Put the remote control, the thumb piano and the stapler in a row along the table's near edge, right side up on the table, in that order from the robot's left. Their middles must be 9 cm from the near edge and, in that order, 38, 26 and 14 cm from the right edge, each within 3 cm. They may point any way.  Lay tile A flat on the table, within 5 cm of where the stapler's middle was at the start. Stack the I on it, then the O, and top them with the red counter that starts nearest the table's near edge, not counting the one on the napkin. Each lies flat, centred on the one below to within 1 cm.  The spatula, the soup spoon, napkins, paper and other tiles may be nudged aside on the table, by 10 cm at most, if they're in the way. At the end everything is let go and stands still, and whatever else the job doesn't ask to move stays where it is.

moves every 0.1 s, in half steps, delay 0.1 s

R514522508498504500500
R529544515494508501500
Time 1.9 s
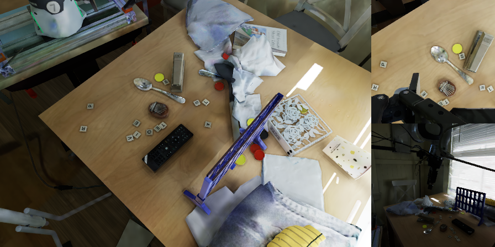C563 R463593372499597524595494530088e387492441

R545566522492514501500
R552580529490518502500
R552580529490518502500
R552580529490520500500
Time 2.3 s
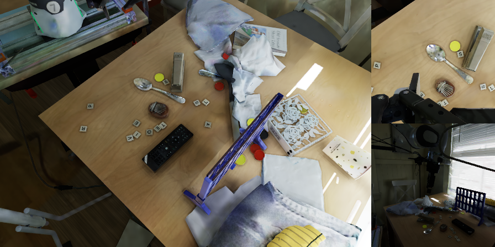C563 R469603375498598519597497525088e390491440

R554578527492520499500
R554578527492520499500
R554580529492520499500
R556582528490522500500
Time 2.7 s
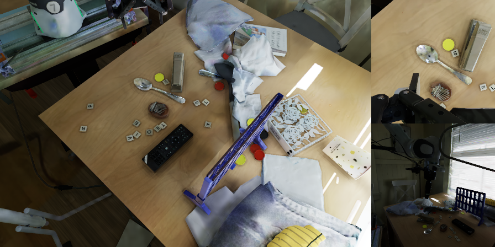C563 R476614379499599514598498517088e395491436

R554582529490520500500
R554582527490520500474
R551582523490520502474
R548582520488518502476
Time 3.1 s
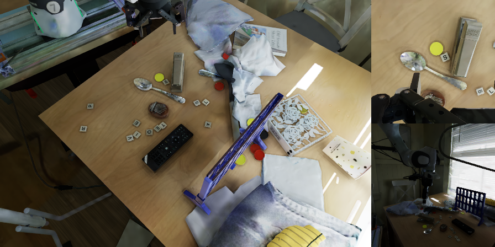C563 R485626384501600509600498508076e402492430

R548584520488518502486
R548580520490518502500
R544572518492516501500
R541560513494514501500
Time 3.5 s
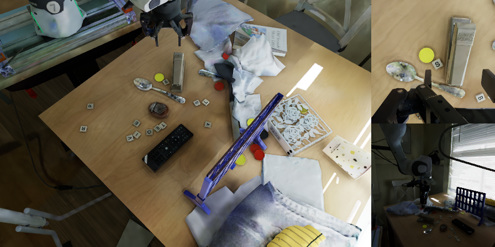C563 R490638387500600504600500500062e410494422

R531538504496510501500
R525532502496508501500
R520528498496506501500
R518528497496504501500
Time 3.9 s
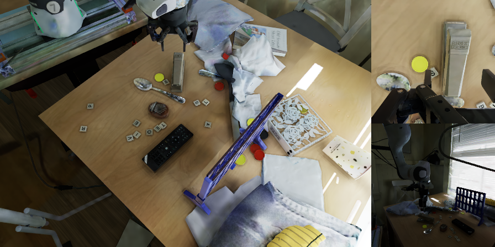C563 R493644389499600502600501496062e415496417

R516526497
R513524495498504498500
R511522494
R511522494
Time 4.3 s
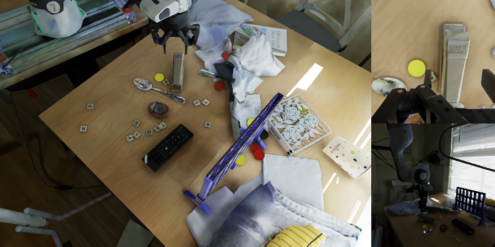C563 R494647389499600502600501496062e418498414

R511522494496504501500
R511516494
R509510494
R509504494
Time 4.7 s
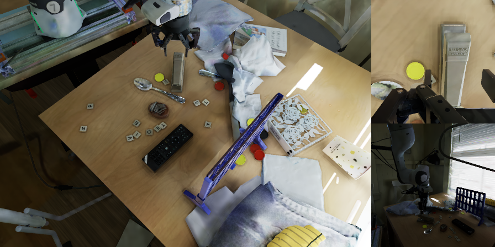C563 R495650390499600501600501495062e420499413

R507502493
R507500493
R505500493
R505500495
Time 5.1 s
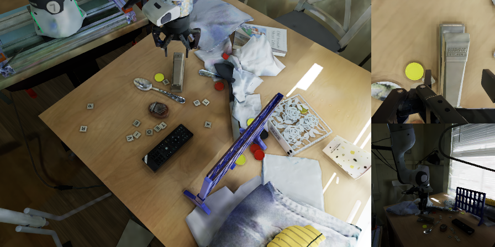C563 R495650389499600501600501494062e420499412

R504500497
hold
hold
hold
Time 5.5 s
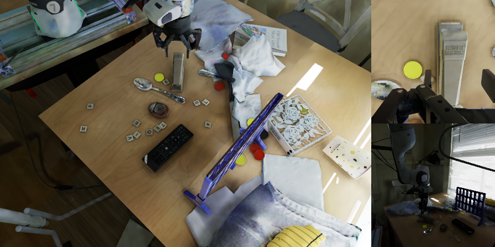C563 R496650389499600500600501494062e421499412

hold
R500530500
R500556500500502500500
R500574500
R500564502
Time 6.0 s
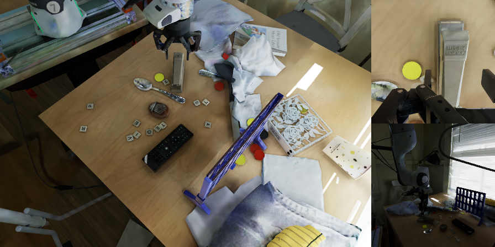C563 R495655388499600499600501493062e423501410

R504556501
R506546499
R506538499
R504534499
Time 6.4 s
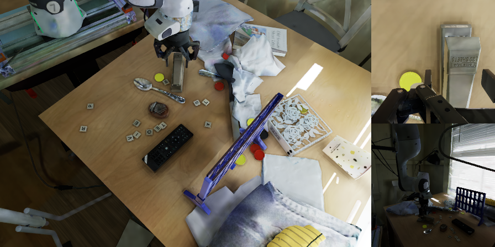C563 R495663389499600500600501493062e429506405

R504528499
R504524499
R504522499
R504520499
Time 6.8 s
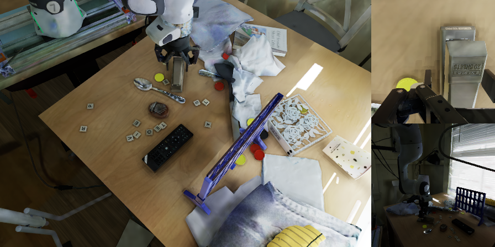C563 R496667389499600500600501493062e432508404

R502520500
R502516500
R502510500
R502504500
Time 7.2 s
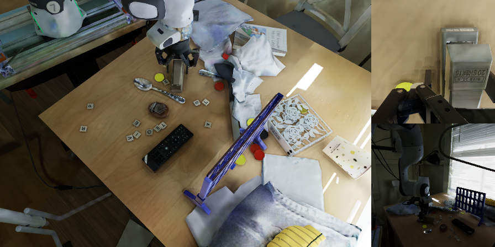C563 R496669389499600500600501493062e434510403

hold
hold
R500498500500500498460
R500498500500500498460
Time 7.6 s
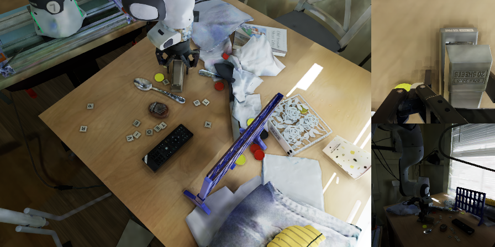C563 R496670389499600500600501493061e434510402

R498498500500500500460
R496500503500500500460
R496500503500500500460
R496500503500500500463
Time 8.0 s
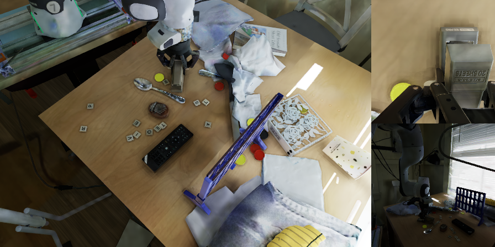C563 R496670388500600500600500493038e434510403

R496500503500500500463
R496500503500500500463
R496500503
R496500503
R496500503
R496500503
R496500503
R496500503
R496500503
R496500503
R496500503
R496500503
R496500503
R496500503
R496472503
R496444503
R470434491500498500490
R441426478500496502490
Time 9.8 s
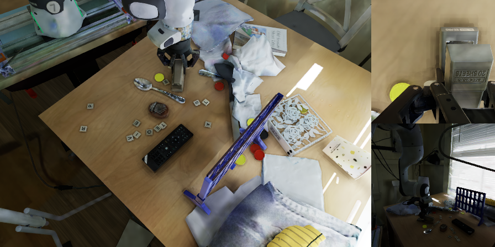C563 R497667389501600500600499493038e432508403

R421432468501492504490
R403444461501490504490
R397456460501490504490
R393466463500488502490
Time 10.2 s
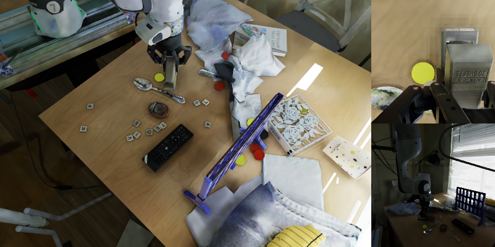C563 R486661383500600500600500495038e424503405

R422472476502490502490
R426476475502490500490
R428478473502490498490
R419480466500488498490
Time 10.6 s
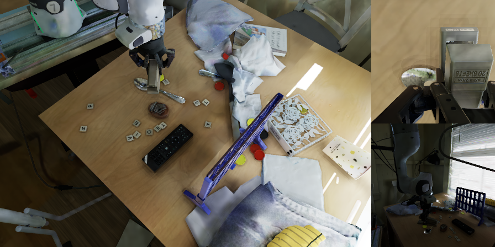C563 R475660379498600501600502499038e418500406

R409480460499488496490
R405482457499488496490
R402482455499488496490
R402484455498488498490
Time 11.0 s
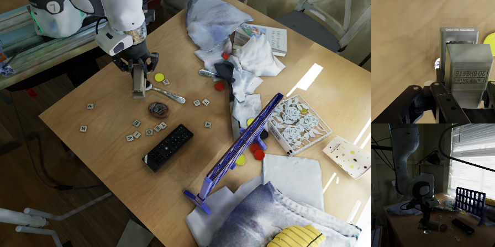C563 R462660374499600502600501503038e413498406

R402486455498488498490
R404488455498488498490
R404496455498488498490
R410502456498488498490
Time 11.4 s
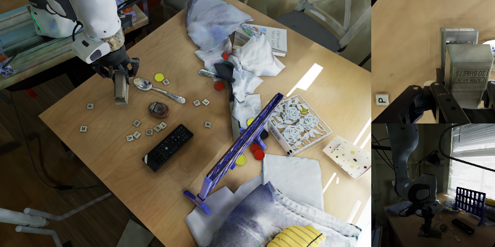C563 R448660368499600501600501507038e408497406

R419506460498490498490
R435506465498490498490
R454516474498490498490
R472524481498490498490
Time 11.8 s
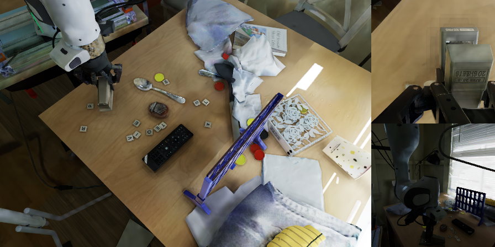C563 R437662364499600501600501509038e406498403

R481530487500492498490
R490530492
R496526491
R500522488
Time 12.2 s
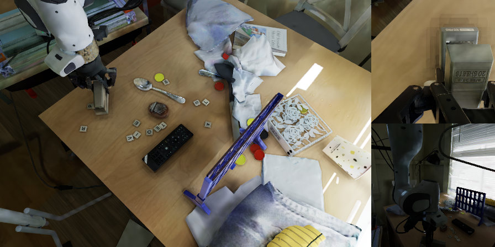C563 R434666364499600501599501512038e407500399

R501520484
R503516483
R505514483
R505514485
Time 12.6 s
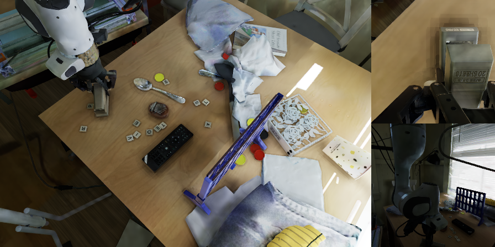C563 R434668364499600501599500513038e408502396

R505508485
R505506485
R503502485
R503500485
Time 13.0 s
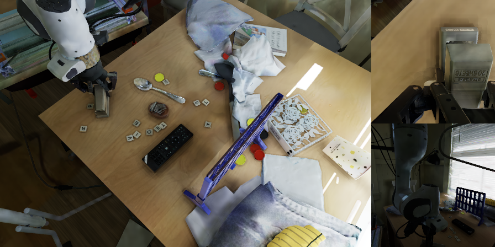C563 R434670364499600501599500513038e410503395

R504500487
R504500487
R502500489
R501500492
hold
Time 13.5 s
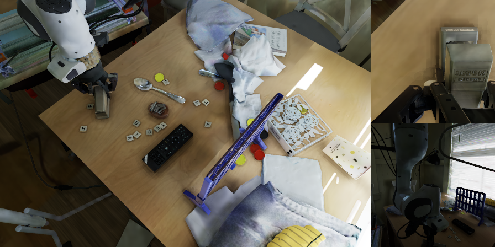C563 R434670362500600500599500513038e410503394

hold
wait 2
R486500499
R475500498
R475500498
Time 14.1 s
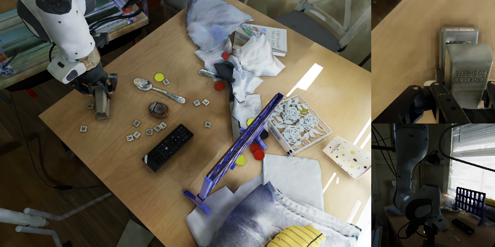C563 R434670361500600500599500513038e410503394

R469500500
R467500500
R466500502
R470500503
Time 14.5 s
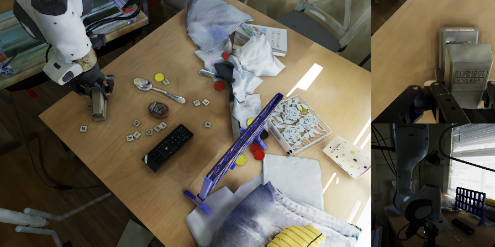C563 R432670360499600500599501511038e409503394

R469500506
R469500506
R467500506
R467500508
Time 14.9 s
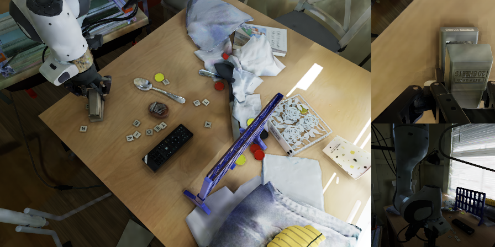C563 R430670360499600500599501511038e408503393

R469502508
R473502509
R477502508502494500490
R479502510502494500490
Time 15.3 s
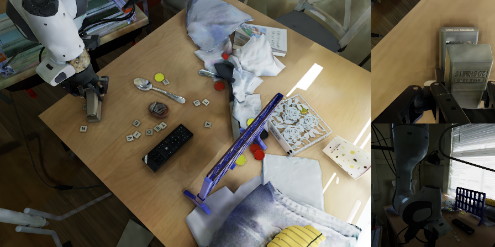C563 R428670359499600500599501511038e407503393

R481502510
R481502510
R483502509
R483502509
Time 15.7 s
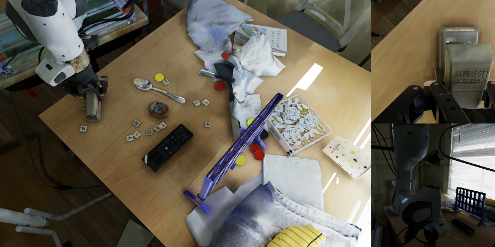C563 R428670359500600500599500512038e407503393

R483502509
R488502510
R492502510
R496502509
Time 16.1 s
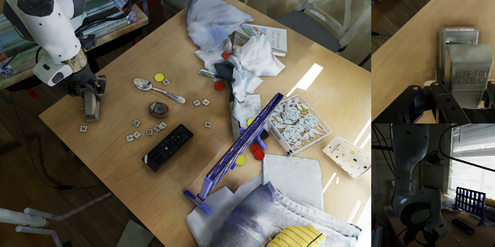C563 R426670360500600500599500514038e406503393

R496502509
R496502509
R497502507502500502529
R497502507502500502529
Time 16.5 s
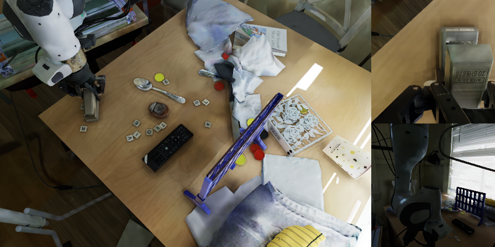C563 R426670360500600500599500514038e406503393

R499502506502500502529
R502500502500500500521
R507498493498500500512
R508496490
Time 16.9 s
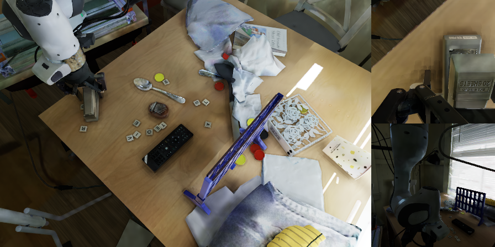C563 R425670362500600501599500514067e406503393

R508496490
R508496490
R507496493
R503498495
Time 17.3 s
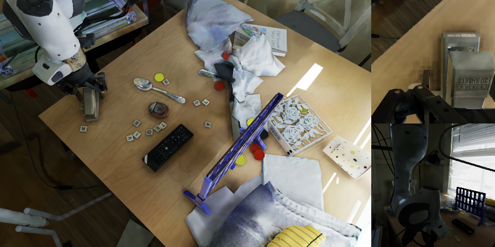C563 R426670361500600500599500515067e406503393

hold
hold
hold
hold
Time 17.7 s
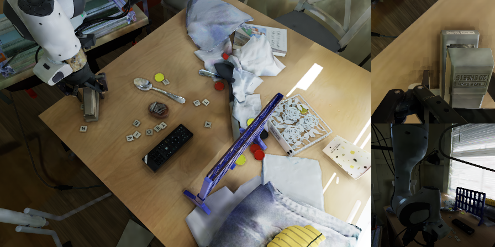C563 R426670361499600500599500515067e406502393

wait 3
R500470502
R500442502
R508410501500494500500
R508386499500484500500
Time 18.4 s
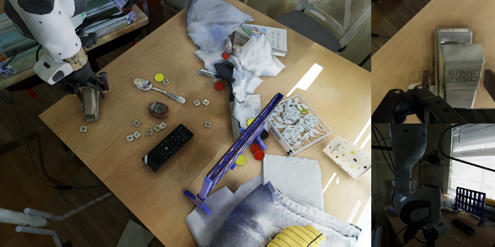C563 R428666360501600501599499513067e404500398

R524400496498468502500
R544420494498456502500e499466606
R538450497498460502500
R552472493500458502500
